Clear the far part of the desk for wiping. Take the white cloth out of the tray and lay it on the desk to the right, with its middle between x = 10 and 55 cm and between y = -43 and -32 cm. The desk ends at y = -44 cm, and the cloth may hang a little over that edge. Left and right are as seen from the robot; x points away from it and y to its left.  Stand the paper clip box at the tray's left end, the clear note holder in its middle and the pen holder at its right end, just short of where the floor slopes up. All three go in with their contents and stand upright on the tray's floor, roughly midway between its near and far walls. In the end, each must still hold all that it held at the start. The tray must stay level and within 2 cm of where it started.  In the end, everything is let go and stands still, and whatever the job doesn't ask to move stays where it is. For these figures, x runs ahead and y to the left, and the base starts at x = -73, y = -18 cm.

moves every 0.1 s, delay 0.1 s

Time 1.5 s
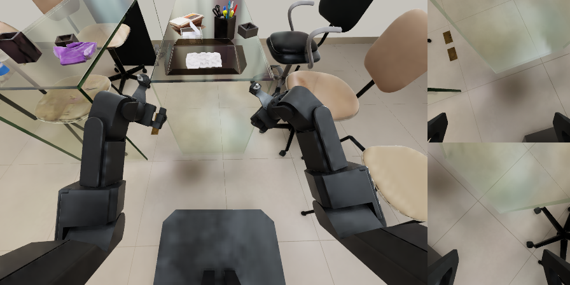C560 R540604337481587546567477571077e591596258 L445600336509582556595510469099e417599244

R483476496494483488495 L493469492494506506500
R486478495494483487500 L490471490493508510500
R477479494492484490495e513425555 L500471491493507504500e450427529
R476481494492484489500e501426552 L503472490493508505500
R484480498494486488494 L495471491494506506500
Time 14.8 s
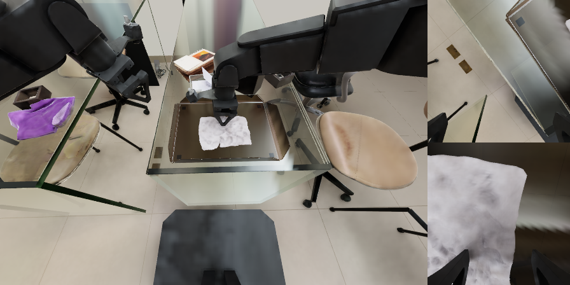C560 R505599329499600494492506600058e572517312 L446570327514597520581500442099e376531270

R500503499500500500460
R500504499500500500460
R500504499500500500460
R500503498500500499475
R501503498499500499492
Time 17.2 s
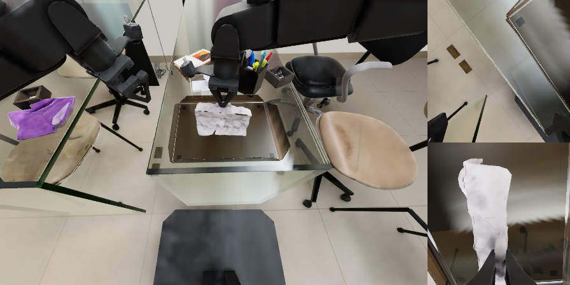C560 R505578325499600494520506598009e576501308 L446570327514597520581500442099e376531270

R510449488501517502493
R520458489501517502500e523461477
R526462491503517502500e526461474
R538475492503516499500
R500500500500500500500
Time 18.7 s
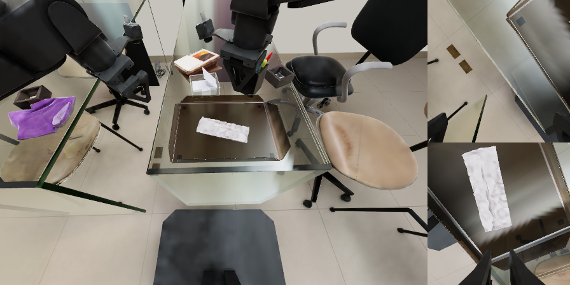C560 R513564321497600499547503588022e584487300 L446570327514597520581500442099e376531270

R488528493500491499515
R489526494500491499528
R487530498502489500527e483516511
R489525496500492499516
R492525496499496498513
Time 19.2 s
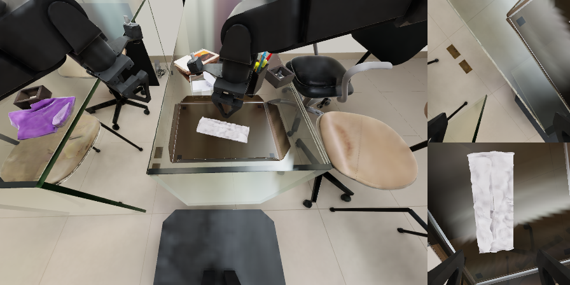C560 R508576319497600501533500595067e578494305 L446570327514597520581500442099e376531270

R493524503502498500512
R494527504501498500514e493526509
R497528500499499499509e496529508
R496521502499501500505
R495512505
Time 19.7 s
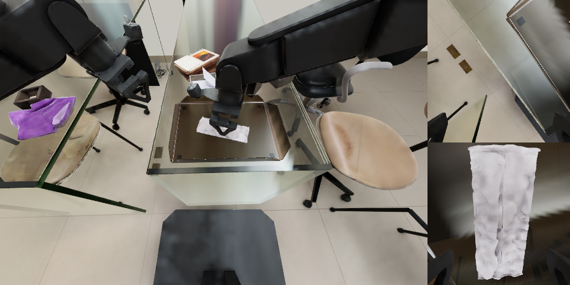C560 R507591316499600499527501596087e575504309 L446570327514597520581500442099e376531270

R495509506
R495509504e498514503
R496511502e499517503
R494509501
R495505506
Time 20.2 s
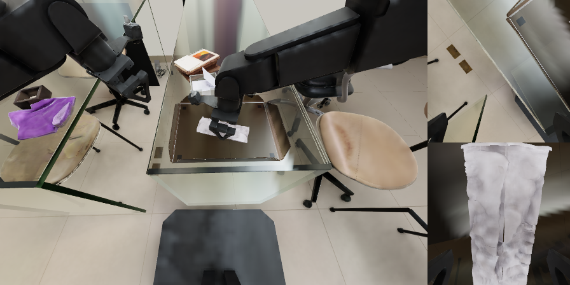C560 R507596317500600500527500596087e575510310 L446570327514597520581500442099e376531270

R495504507
R496505505
R496503503
R496501503e500507501
R495500503e500506501
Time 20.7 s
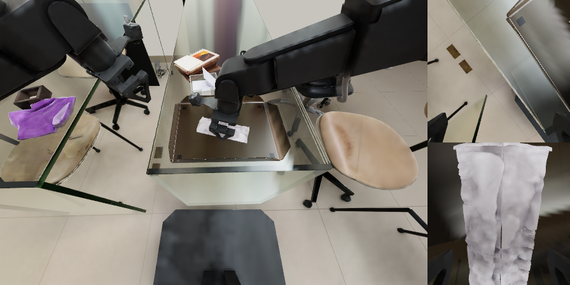C560 R507598317500600500527500596087e575512310 L446570327514597520581500442099e376531270

R495500503
R496498505
R496498505
R497498503
R498499501
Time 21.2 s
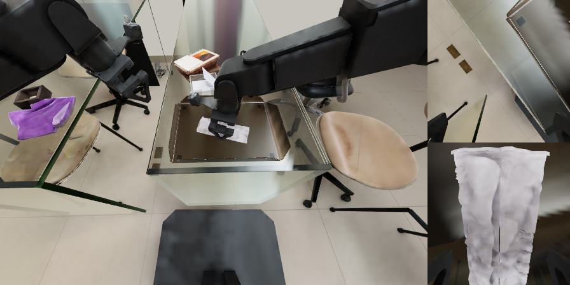C560 R506598318499600501527500596087e575513310 L446570327514597520581500442099e376531270

hold
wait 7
R500504500
R500507500
R500507499
R501507499
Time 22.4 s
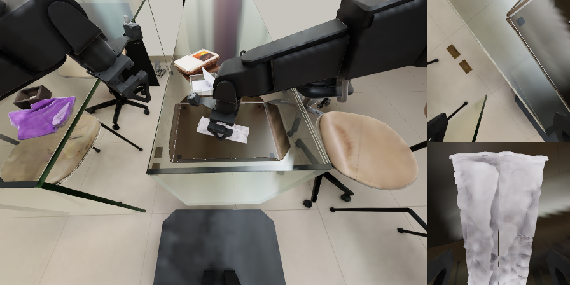C560 R506599318499600501527500596087e575514311 L446570327514597520581500442099e376531270

R501507499
R502506499
R502504499e503506500
R503503500500500499460e503505500
R501502499499501500460
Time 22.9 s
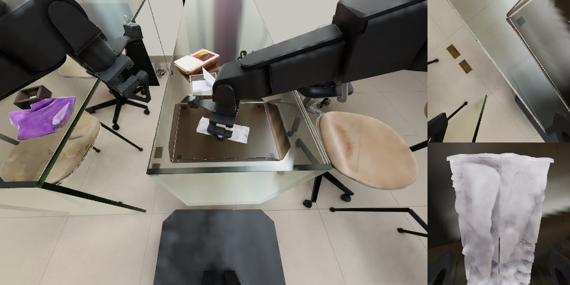C560 R505601318499600501527499596081e574515311 L446570327514597520581500442099e376531270

R502500501500501500460
R502500501500501500460
R502500501500501500462
R502500501500500500470
R502500501500500500471
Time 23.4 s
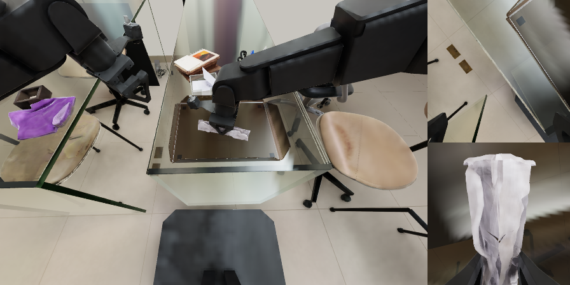C560 R505601318499600501527499596030e574516311 L446570327514597520581500442099e376531270

R501500501500501500471
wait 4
R502490500
R502480500
R505468500500505501490
R507461500501509501490
R514455496501513501490
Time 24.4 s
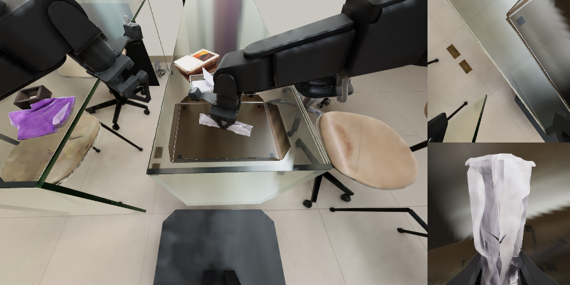C560 R507594320500600501535499594030e577512310 L446570327514597520581500442099e376531270

R518453494500515501490
R525462497500515501490
R530474499501515501490
R523488496500510501490e519483488
R525494496499509501490e519485487
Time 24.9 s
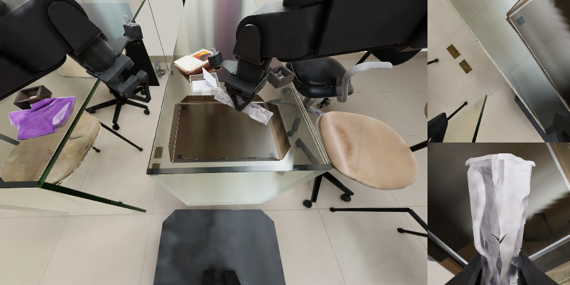C560 R518577321499600501561500579030e589503304 L446570327514597520581500442099e376531270

R533495500500511498490
R535500499499512499490
R535502498499511499490
R534501497499511499490
R535501498499512500490
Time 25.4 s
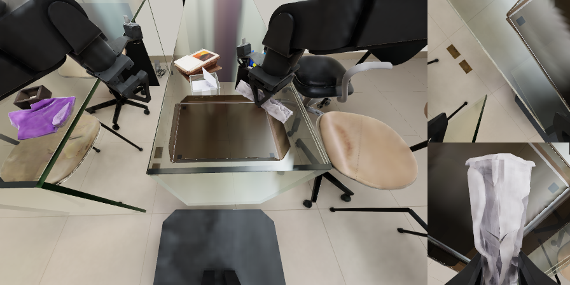C560 R532575323499600501576500565030e599499297 L446570327514597520581500442099e376531270

R536501500499512500490
R536501499498513500490e522496482
R534501499499512499490
R536501503500513499490
R536503503499514500490
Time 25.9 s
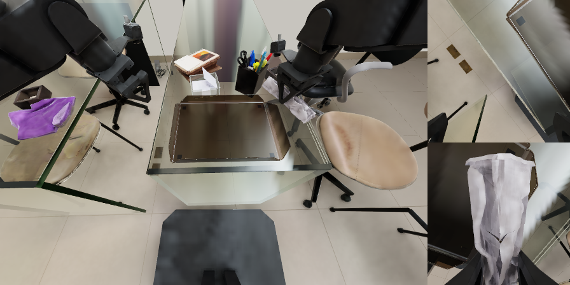C560 R549576325499600500589501546030e610499289 L446570327514597520581500442099e376531270

R533504502499513500490
R529511503499514499490
R525516503499514499490
R519515501499511500490
R514519498498508500490
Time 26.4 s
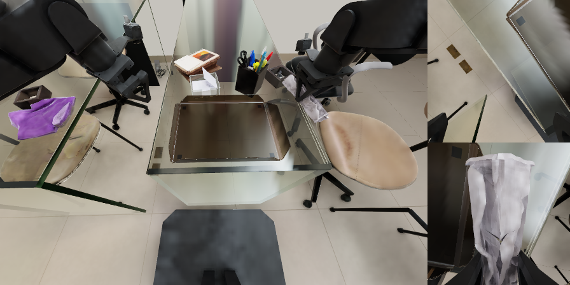C560 R562578327499600502597500525030e617501284 L446570327514597520581500442099e376531270

R509518498498506500490
R507518497498505500490
R506515498499504500490
R505512497499503500490
R504508497
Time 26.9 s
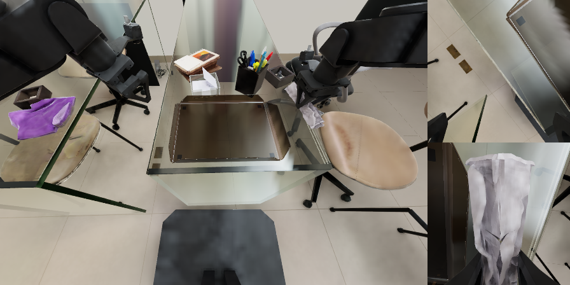C560 R565585327499600501599501517030e618505284 L446570327514597520581500442099e376531270

R504508498499502500490
R503509498499503500490
R503511497498503500490
R502510497499502500490
R501506499
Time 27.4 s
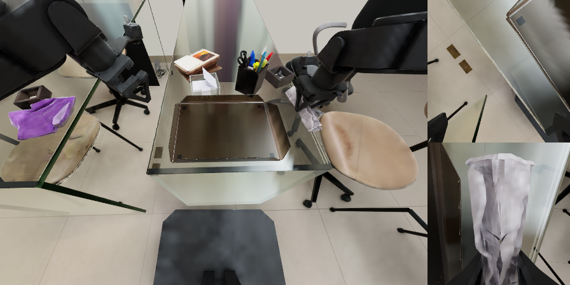C560 R566588327499600501599501514030e618507284 L446570327514597520581500442099e376531270

R500504498
R500502498
R500502498
R500502498
R500502498
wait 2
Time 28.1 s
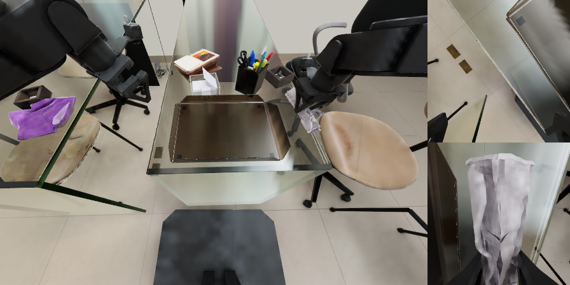C560 R566589327499600501599500513030e618507285 L446570327514597520581500442099e376531270

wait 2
R499510499499502500490
R499518500
R498519499499502499490
R498514501
R494510502
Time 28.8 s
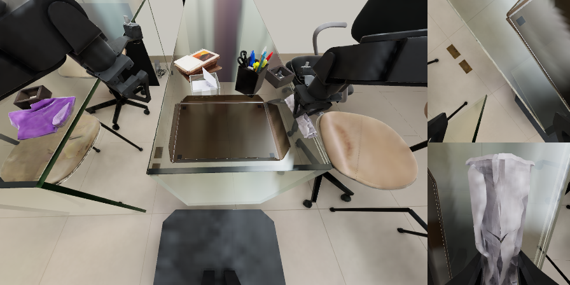C560 R567595326500600500600500508030e618511285 L446570327514597520581500442099e376531270

R493510502
R493509503500499500490
R493505503
R493504503
R492505503
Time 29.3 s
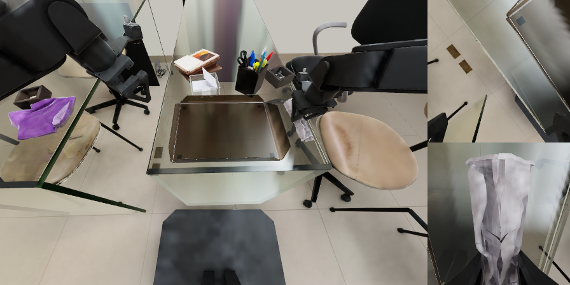C560 R567599326500600499600500507030e618514286 L446570327514597520581500442099e376531270

R493507502
R494507502
R494503503500499500531
R493501503501498500531
R492500503501498500527
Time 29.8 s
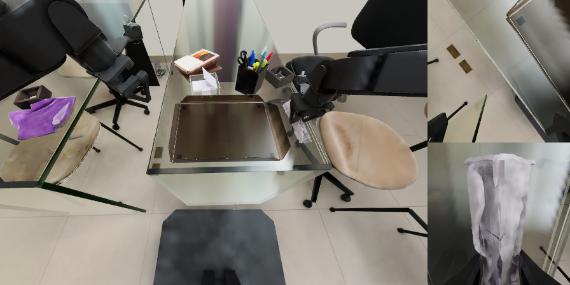C560 R568602326500600499600500506042e617515287 L446570327514597520581500442099e376531270

R492500502500498500508
R492500502
R493500502
R495500502
R498500501
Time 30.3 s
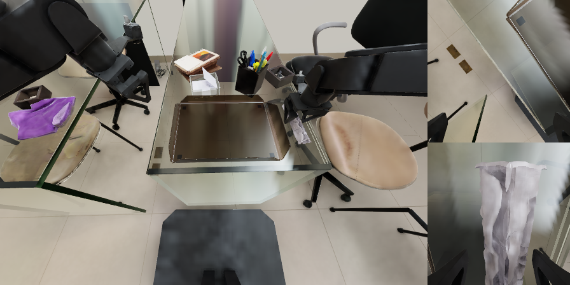C560 R566602327500600500600500508059e617515288 L446570327514597520581500442099e376531270

hold
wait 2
R500485500
R500471500
R500458509505498502500
R501453515507496503500
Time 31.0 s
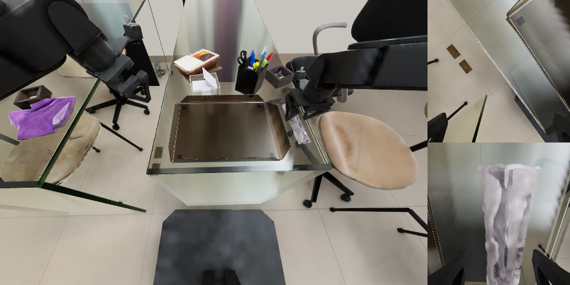C560 R566599327501600498600499507059e616513288 L446570327514597520581500442099e376531270

R505468521511494504510
R510482530517493504510
R512491532516493505514e516510485
R515494535515494505509e515514487
R515498522509499503505
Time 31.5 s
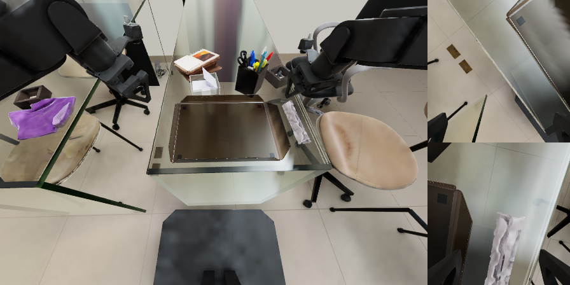C560 R564584340492598519597503524072e620508283 L446570327514597520581500442099e376531270

R516497522509499502508
R512494530514494504508
R516497522509499503505
R520498522509500503508
R515495530514495504508
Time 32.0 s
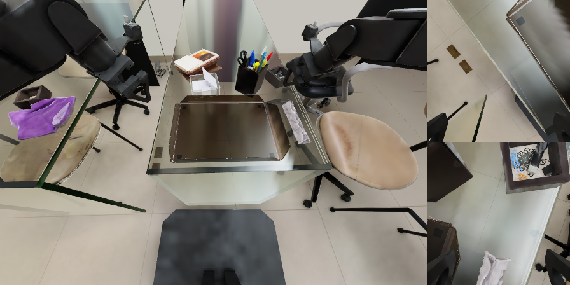C560 R565582354481590539593504536085e622512282 L446570327514597520581500442099e376531270

R517497522509499502505
R520499523509499502508
R513497527512495504508
R518500522508499502505e504512497
R514506518504501500500e499512502
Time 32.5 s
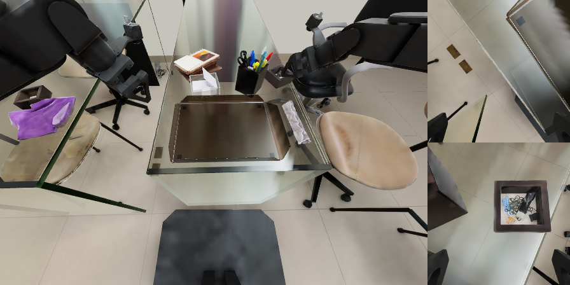C560 R568581367471579553589502546097e622515282 L446570327514597520581500442099e376531270

R504508515
R502509515502501500500
R498507514
R499507509501499500500
R501506508
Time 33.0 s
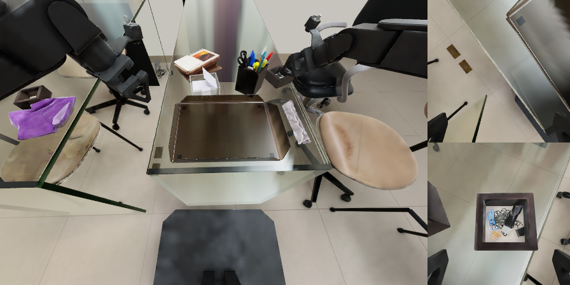C560 R569584373470577556589501546097e620519284 L446570327514597520581500442099e376531270

R501505506
R499506505
R498506505
R499506505
R500504503
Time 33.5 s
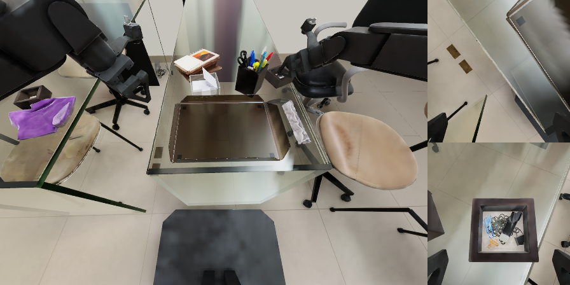C560 R568586376470577556589501546097e618520287 L446570327514597520581500442099e376531270

R502502501
hold
hold
R501506503
R500511506
R498518510
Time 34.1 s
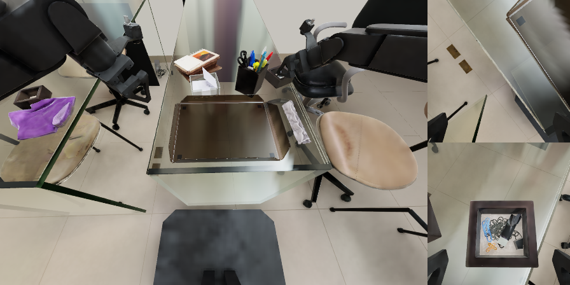C560 R568588378470576557589501546097e617521288 L446570327514597520581500442099e376531270

R496519511
R498513508
R500511507
R500509507
R499511506
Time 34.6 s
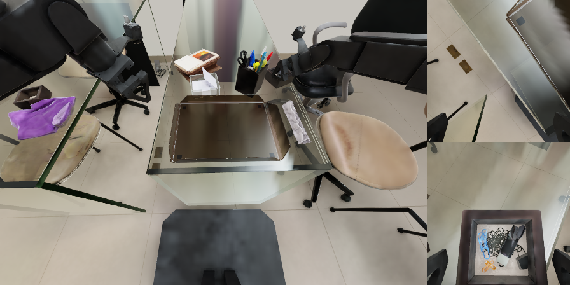C560 R566594382469576557589501546097e612525292 L446570327514597520581500442099e376531270

R497510504
R499508504
R500508504
R500508504
R499509503
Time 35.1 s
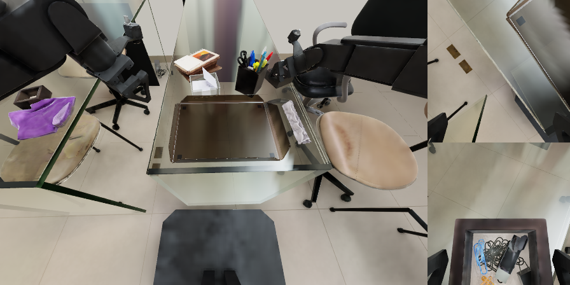C560 R565597385469576557589501546097e609527294 L446570327514597520581500442099e376531270

R500507502
R501504500
R502503499
R502502499
R502502499
R502502499
R502502499
R501502499500500499460
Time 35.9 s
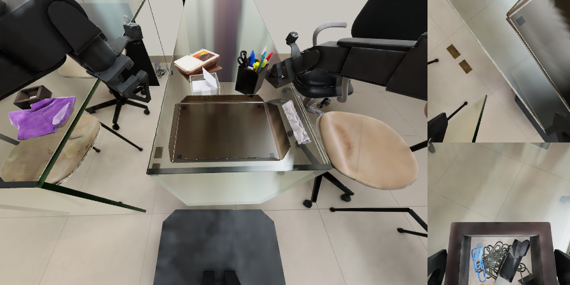C560 R564598385470576557589501546097e608528295 L446570327514597520581500442099e376531270

R501501500500500500460
R500500500500500500460
R501500500500500500460
R500500500500500500460
R500500500500500500460
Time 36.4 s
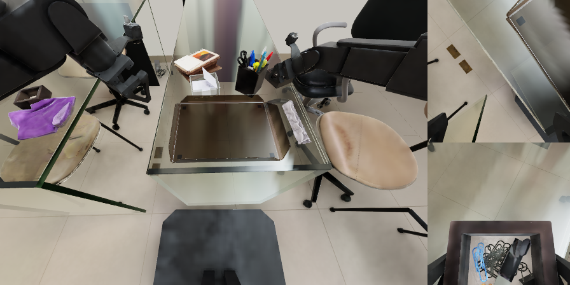C560 R564599385470577557589501546080e608527295 L446570327514597520581500442099e376531270

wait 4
R502489500
R503479500
R506468487
R508456476
R507463465
R501476461501497502490
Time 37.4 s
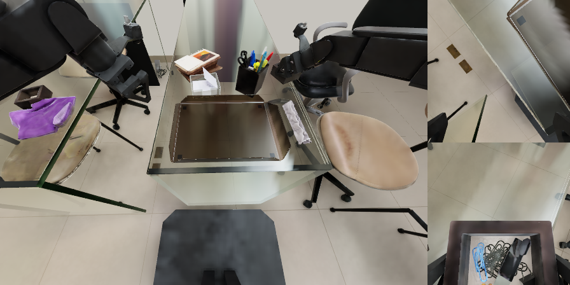C560 R568589380472578557589499545080e614522290 L446570327514597520581500442099e376531270

R494485458500496502490e528499470
R493486458501493501490e526501470
R493486459502490503490
R495493457501489502490
R494495458501489501490
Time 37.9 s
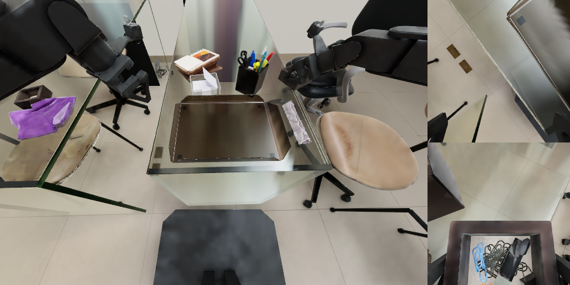C560 R568584362467577554585500552080e626520278 L446570327514597520581500442099e376531270

R491496458500489501490
R489497458500489501490
R482498461500488500490
R475499465500487500490
R470498468500487501490e503506495
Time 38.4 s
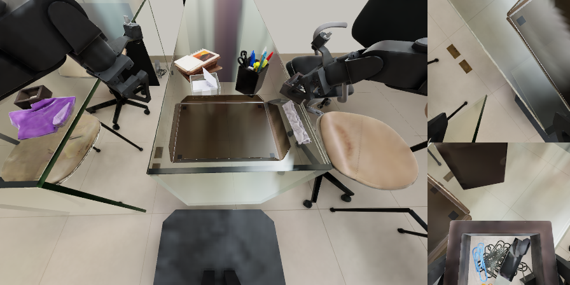C560 R563583346457577548574500567080e632519269 L446570327514597520581500442099e376531270

R467498473500488501490e500508501
R463496478501488502490
R459493483501487501490
R452493485501486501490
R451493487502486502490
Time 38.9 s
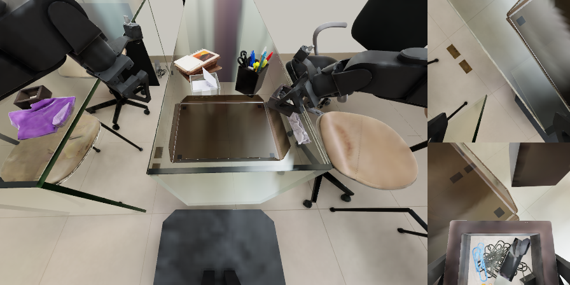C560 R550585336450578538562501579080e630521272 L446570327514597520581500442099e376531270

R454494487501487502490
R456494488501488501490
R455494488501488501490e482512521
R454495487501488501490e481513521
R454494487501488503490
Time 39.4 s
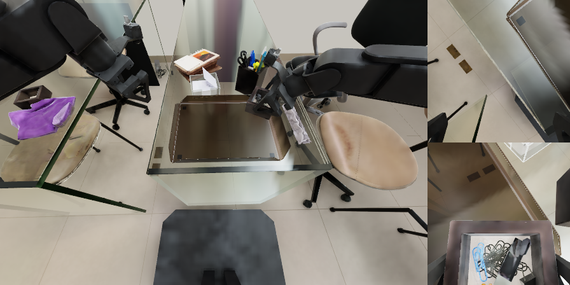C560 R531584332444578529546500589081e622524282 L446570327514597520581500442099e376531270

R456495487501488501490
R457494489501489501490
R458495490501489501490
R459496490501489501490
R461497493501490501490e474511519
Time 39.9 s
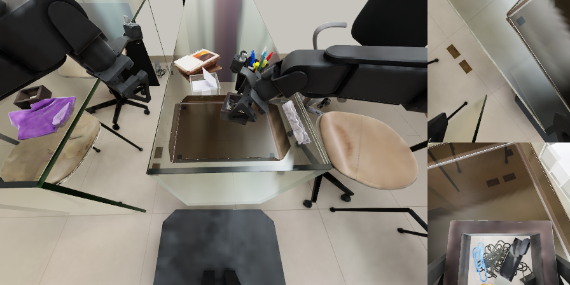C560 R511584325438577517528502596081e611528293 L446570327514597520581500442099e376531270

R461497495501491501490e473512518
R460495496501491502490
R460496494501490501490
R462496496502491501490
R466497496501492501490
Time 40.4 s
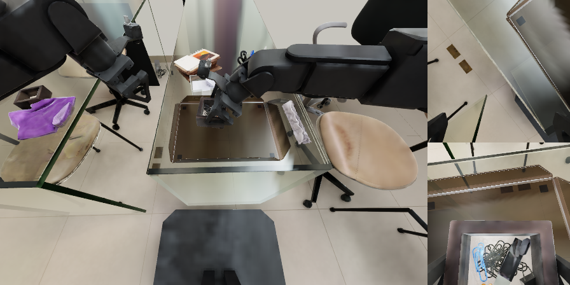C560 R492584321436577506511501599081e597531302 L446570327514597520581500442099e376531270

R472497497501494501490
R482497500501496500490
R486499499500496500490
R486500500501497500490e488507504
R486500500501497500490e488507504
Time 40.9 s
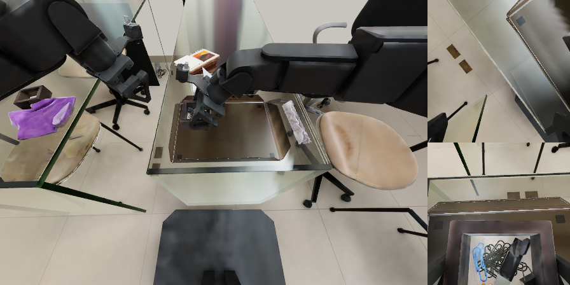C560 R483585319436577501502501600081e588532306 L446570327514597520581500442099e376531270

R486498499500497502490
R489498500500498502490
R491499501
R492501500
R493503499
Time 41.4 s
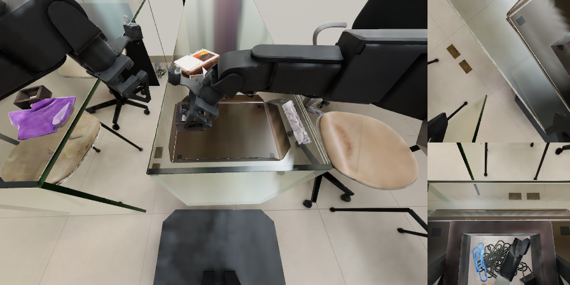C560 R479586319436577499498501600081e584534308 L446570327514597520581500442099e376531270

R494503500
R496501499
R496499500
R497498500
R497498500
R497498500
R497498500
R498499499
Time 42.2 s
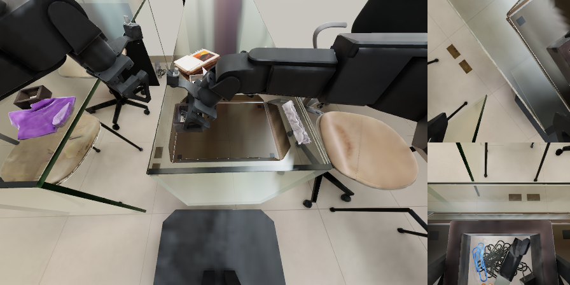C560 R477587319436577499498500600081e583535308 L446570327514597520581500442099e376531270

hold
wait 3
R499507502
R500513504
R501514504
R502513503
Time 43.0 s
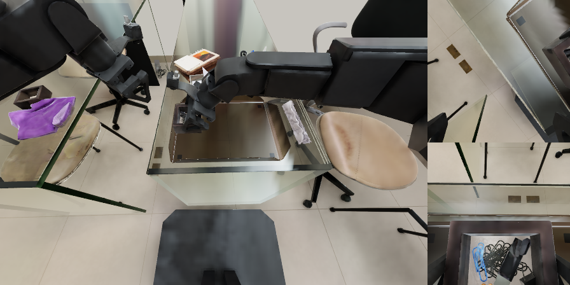C560 R476590320435576499498500600081e582537308 L446570327514597520581500442099e376531270

R502513501
R502515499
R502514498
R502511499
R501510500
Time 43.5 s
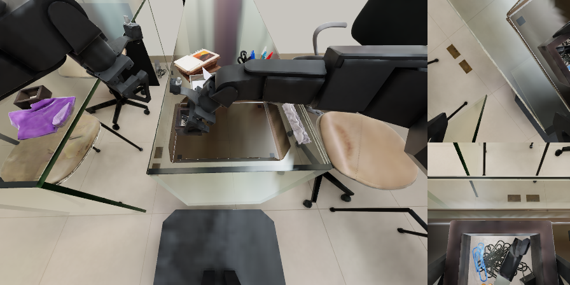C560 R477594320435576499498500600081e582539308 L446570327514597520581500442099e376531270

R502512500
R502512499
R502508498
R502505499
R501503500
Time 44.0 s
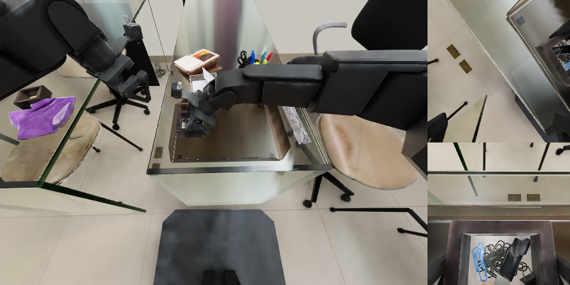C560 R477597320435576499498500600081e581541307 L446570327514597520581500442099e376531270

R501503500
R501503499
R502503499
R501502499500499499521
R501501500500500499521
R501501501500500500519
hold
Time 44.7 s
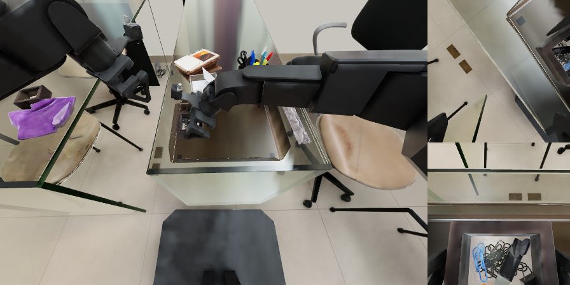C560 R477597320435576498498500600097e581540308 L446570327514597520581500442099e376531270

hold
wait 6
R509490505
R518479510
R526471512
R532467511502503501500 Le499482500
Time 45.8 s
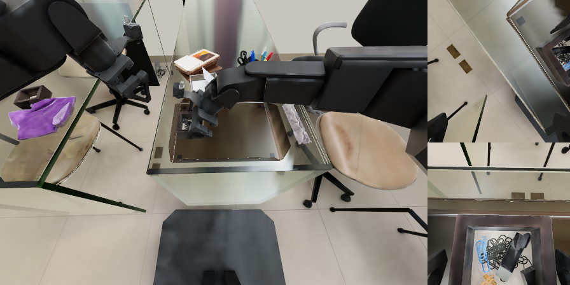C560 R480595321436577497496501600099e583538307 L446570327514597520581500442099e376531270

R531467503 Le499478500
R517477496 L494498501
R520482497501503504500 L504499503501502500500
R528485494501506506500 L514502506500505499500
R540484494501508507500e548507471 L519503508499507499500e510481516
